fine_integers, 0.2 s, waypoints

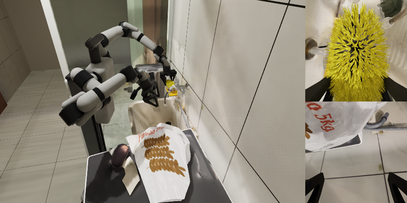R 356 -173 560, 55 0 -83, 0 100 0, 89. L 413 268 422, 19 -30 -94, -86 -51 -1, 57. Camera 413 -985 1107, -8 82 -56, 100 10 0
35590,-17348,55970,22,25547,-42,8895,41267,26800,42162,25528,-14556,4738,5665

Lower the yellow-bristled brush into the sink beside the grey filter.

35589,-17348,55970,22,25547,-42,8895,41132,26971,42095,25598,-14427,4615,5048
